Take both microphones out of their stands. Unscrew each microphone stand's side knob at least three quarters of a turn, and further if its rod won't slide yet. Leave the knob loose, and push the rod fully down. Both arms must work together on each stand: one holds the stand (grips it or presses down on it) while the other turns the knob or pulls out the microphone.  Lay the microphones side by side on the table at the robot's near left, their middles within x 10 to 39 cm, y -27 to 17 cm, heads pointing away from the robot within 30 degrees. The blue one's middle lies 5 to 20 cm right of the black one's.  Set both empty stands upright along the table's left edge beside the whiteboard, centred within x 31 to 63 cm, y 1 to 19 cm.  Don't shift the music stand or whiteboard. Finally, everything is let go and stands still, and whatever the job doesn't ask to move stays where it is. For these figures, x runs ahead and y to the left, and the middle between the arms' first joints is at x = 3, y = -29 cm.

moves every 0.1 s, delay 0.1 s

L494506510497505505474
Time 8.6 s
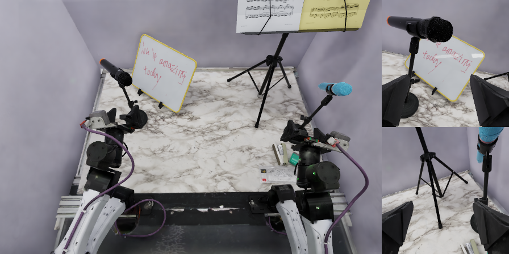C561 R599660340525482595596520478086 L447659359502479598595469491085

L488512520494510509474
L484517528491515513481
L493517530490523514500
L505507528492530514500
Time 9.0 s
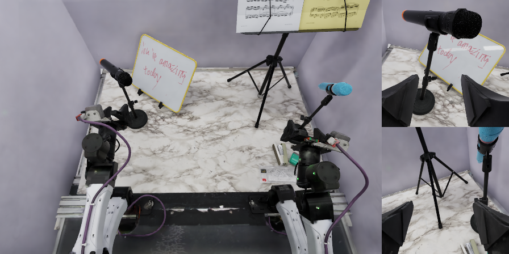C561 R599660340525482595596520478086 L437667366501490600597476497060

L507495527496532516500
L505487528500530518500
L502485527502527518500
L502486522504523516500
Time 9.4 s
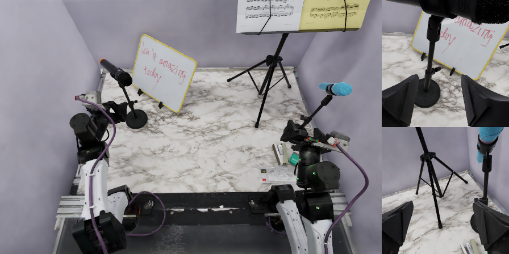C561 R599660340525482595596520478086 L433676379526509596595482476060

L501484517505519515500
L500483514506515513500
L498483513505512512500
L497487511504509510500
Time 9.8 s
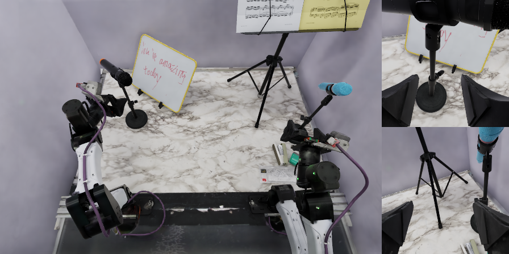C561 R599660340525482595596520478086 L432675384538512592592489463060

L497490508503507508500
L498492506502506507500
L497493506501506506500
L497492507501506506500
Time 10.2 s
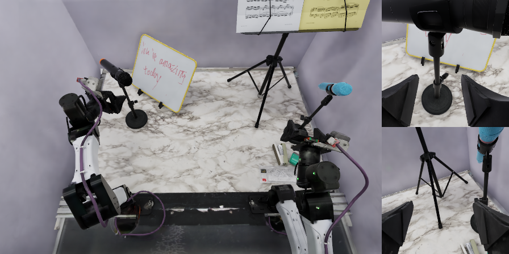C561 R599660340525482595596520478086 L431675388543514589590494458060

L496492507501505506500
L498492504502504505500
L499492501502503504500
L500491499503503503500
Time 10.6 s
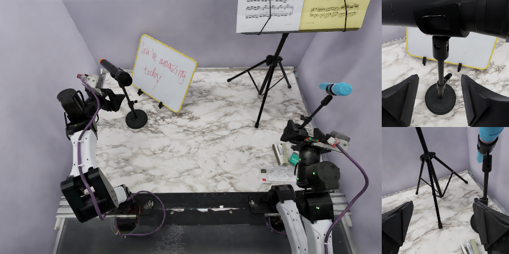C561 R599660340525482595596520478086 L430676390545517588589496455060

L500490499503502503500
L500489500503502502500
L500489500503502502500
L500490500503502502500
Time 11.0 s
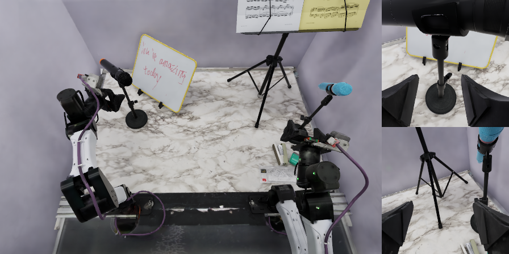C561 R599660340525482595596520478086 L430675390545516588589497454060

L500494500
L500498499
hold
hold
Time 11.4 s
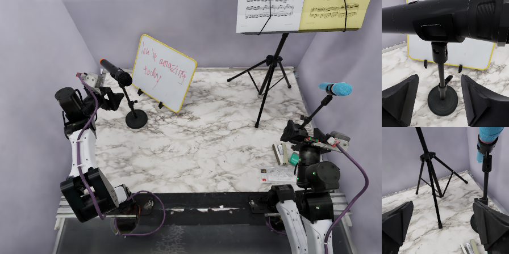C561 R599660340525482595596520478086 L430673390546515587588499453060

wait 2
L503500508
L507499517500498500500
L509500523
L511500527
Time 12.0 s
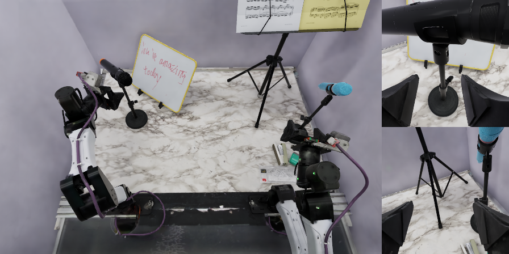C561 R599660340525482595596520478086 L431674393546516587588499453060

L511499526
L509497526502497500500
L507495519502497500500
L504494512503497499500
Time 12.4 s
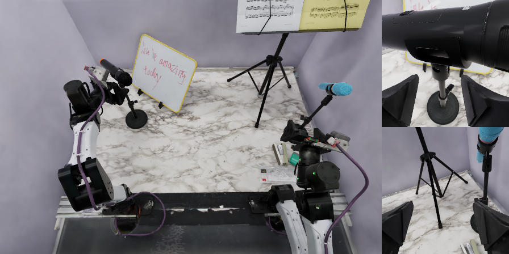C561 R599660340525482595596520478086 L434676399546518587588499453060

L501493507503497499500
L501493505503498499500
L502494504502498499460
L502495504502499499460
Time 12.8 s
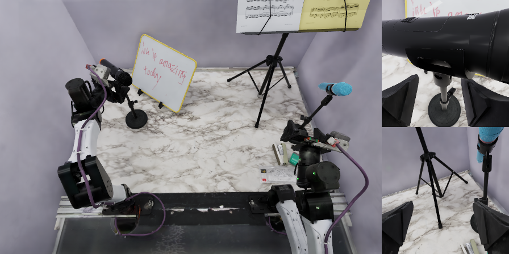C561 R599660340525482595596520478086 L434675400545518587589500454050

L502495503502499499460
L501496503502499499473
L500496502502499499473
L501496502502500499473
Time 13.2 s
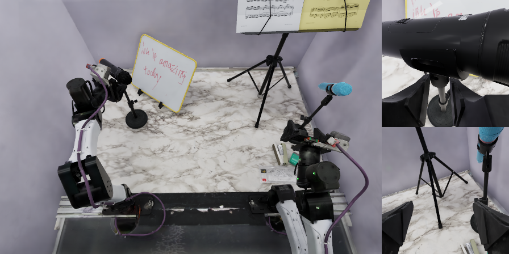C561 R599660340525482595596520478086 L435675400544517588589499455027

R485498503503496497490 L504482501504501501490
R470496506506493493490 L507468501507501502490
R459493508509491491493 L510455501509501503490
R470486504513498491500 L514442499512503503490
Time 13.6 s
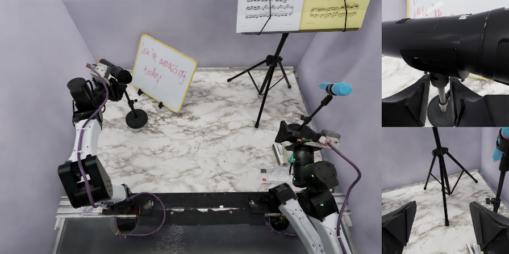C561 R584663343501480598599513501076 L435675401544518588590498456027

R489478504515508493500 L517429497516504504490
R487476505516506495500 L517421495519504505490
R475475504516499494500 L525428489519508506490
R467477504516494494500 L533435481518512506490
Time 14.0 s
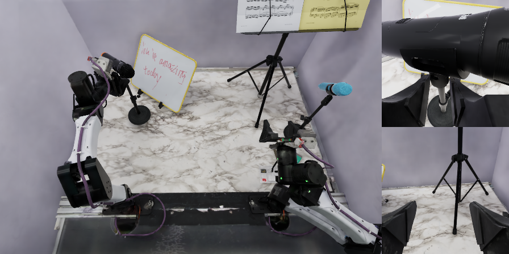C561 R576661346502471596600502499076 L440666402547515587588499453027

R466477503516492494500 L538443475517515505490
R462476503517489494500 L544452470515519505490
R459476502518486493500 L547457467515522505490
R460477501517485494500 L545461468514521505490
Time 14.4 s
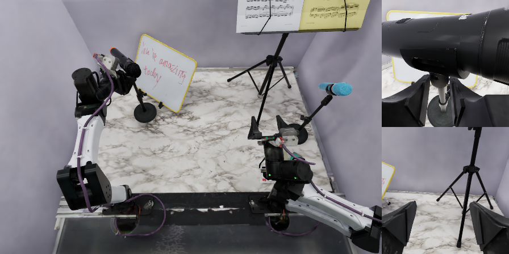C561 R565660350493463593599491504076 L451662398557513581582500442027

R461478500517484493500 L546466467514522505490
R463478499518484493500 L546470466514523505490
R467479499517485493500 L542473468514521505490
R468481499517484492500 L543476468513522504490
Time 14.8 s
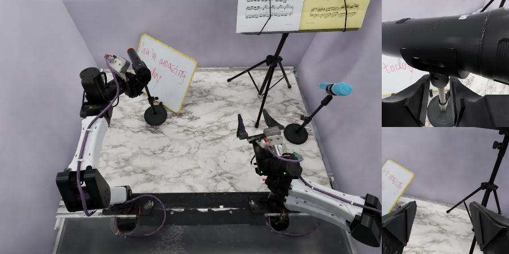C561 R553658352477456587597480516076 L464661392572512569569500428027

R468481498517483491500 L544478467513523504490
R471481496516484492500 L540480469512521503490
R472480495517483491500 L542481470512522503490
R472479495518482491500 L543482472512523502490
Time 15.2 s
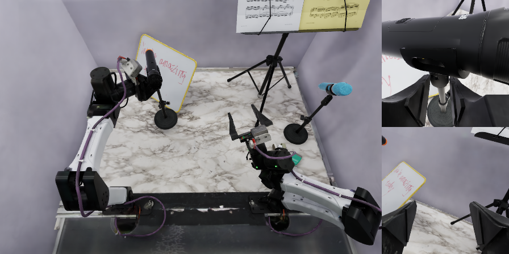C561 R545659355461453579591466525076 L477660386583512554555501416027

R476478495517484492500 L538483476512521502490
R477476495518483492500 L541483480511522502490
R476473492519482492500 L542482484511523502490
R479469491519483494500 L538477488513521501490
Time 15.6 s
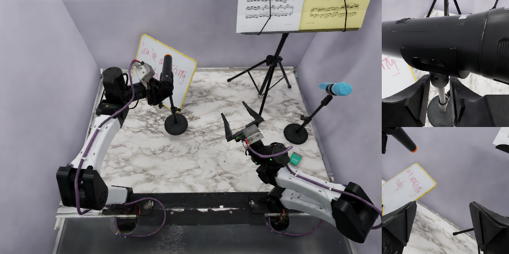C561 R538661357445454569582453534076 L490663381592513538538499408027

R481468492519483494500 L540473488514522500490
R482467491520482494500 L541472488514523499490
R484468491519484494500 L537471489514521499490
R485470492519483493500 L540473490513522499490
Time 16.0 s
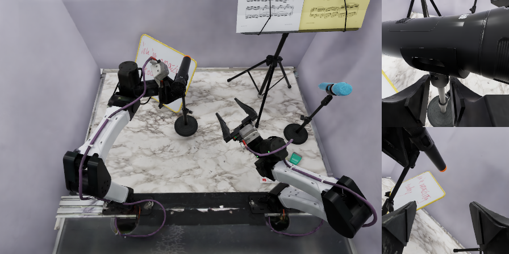C561 R534660359431454556571441539076 L503662380597513520520501402027

R485471491520482492500 L540475490511523499490
R486472491519484493500 L535475491511522498490
R486475492520483491500 L534486490510522498490
R485476490521481490500 L531497489510521498490
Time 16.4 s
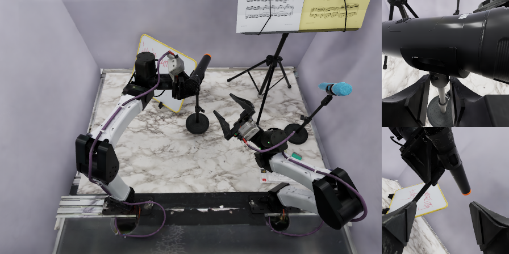C561 R531659361422456544561432541076 L514662381599513506506502400027

R489475490518484493500 L521495488509517498490
R489478492519484491500 L512502489509512497490
R488480490519482489500 L502505489509508497490
R486480492520481488500 L497511490505505498490
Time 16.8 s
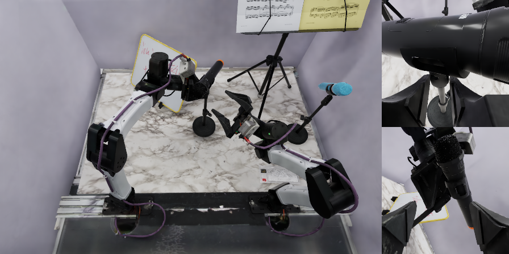C561 R527657361411461524546420540076 L522669381599514495495500400027

R488483494518483488500 L496517492501504501490
R490487493516485489500 L496516493498503502490
R493487492513489493500 L497507495499503501490
R494488493512490494500 L496508494498502502490
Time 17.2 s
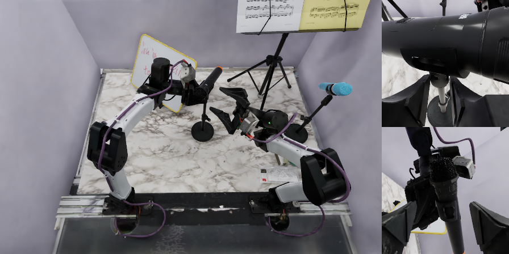C561 R524656362405470507531412536076 L522675380599516494494496400027

R495489495510492495500 L496513495496501503490
R496487497510493496500 L495517495495501504490
R497487498509495496500 L495520495493501504490
R498488499508495497500 L495523495492500505490
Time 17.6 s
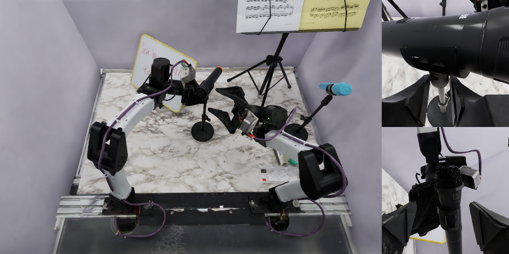C561 R523656361403474499524409533076 L522675380599516494494496400027

R498489500508496497500 L495526495491500506490
R498490501506496497500 L494529495490500506490
R498491501506497498500 L494532495488499507490
R498489500505497498500 L494533495488499507490
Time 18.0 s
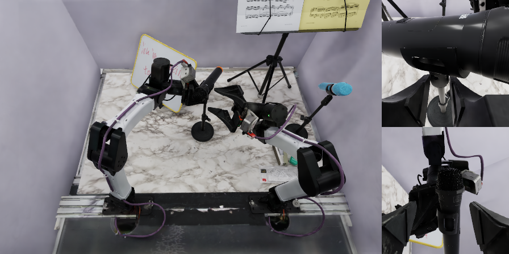C561 R522656360403479493519406529076 L522675380599516494494496400027

R499489501504499499500 L494533495488499507490
R499489501504499500500 L494533495488500507490
R500490502 L494533494488500507490
R500490502 L494533494488500507490
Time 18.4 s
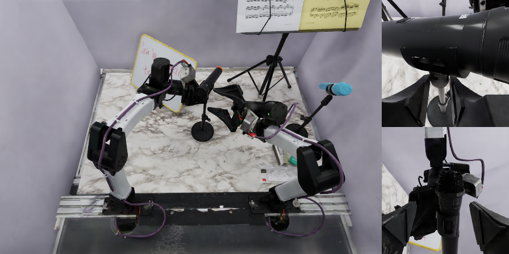C561 R522656360402480491517405527076 L522675380599516493494497400027

R500491502 L494532495488499507490
R500494501 L494531496488499507490
R500498501 L494531497488498507490
L494531497488498507490
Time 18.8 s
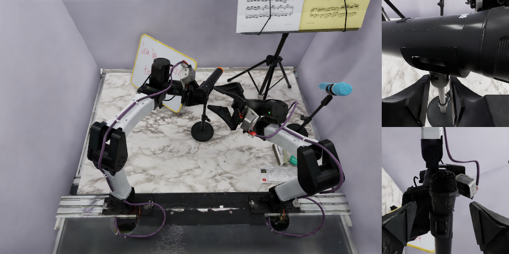C561 R522653361403480490517405525076 L522675379598516492492498400027

L494530497487498507490
L494530497487497507490
R489500505499499500500 L494530497487497507490
R478500509500496501500 L494530498487497507490
R470499511500495501500 L494530498487497507490
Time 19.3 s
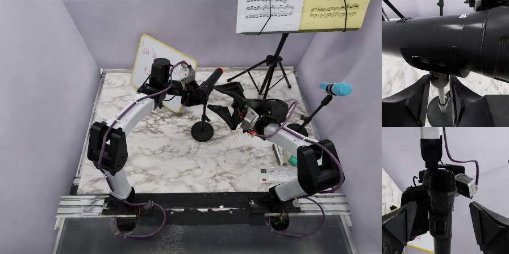C561 R521653362403480490517405524076 L522675379598516492492498400027

R466501509500494502500 L495530497487497507490
R468499505501495502500 L494530498487497507490
R471495504502496503500 L494530498487497507490
R480495503502498503500 L494530498487497507490
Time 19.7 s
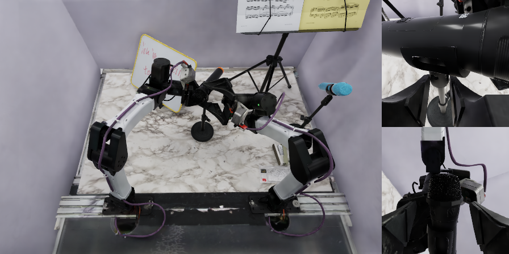C561 R512654365403480483515405526076 L522675379598516492492498400027

R487497502 L494530498487497507490
R494499501 L495530498487497507490
R496498500 L495530498487497507490
R496498500500501502460 L495530498487497507490
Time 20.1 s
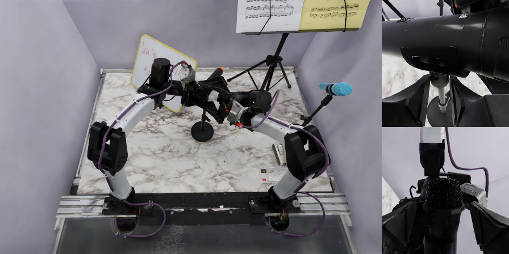C561 R509653365404480481515404525076 L522675379598516492492498400027

R496498500500501502460 L494530498487497507490
R496498500500501502460 L494530498487497507490
R497499500500501502460 L495530498487497507490
R497499500500501502460 L495530498487497507490
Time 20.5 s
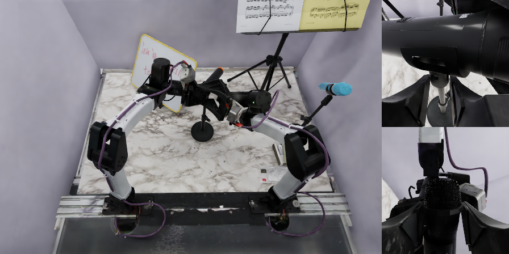C561 R509653365404479482516405526050 L521675379598516492492498400027

R498499499500501501460 L495530497487497507490
R496495487505497501490 L494531506490494508490
R494490475509493501490 L494533514493491508490
R493487465513490500490 L494533520495489509490
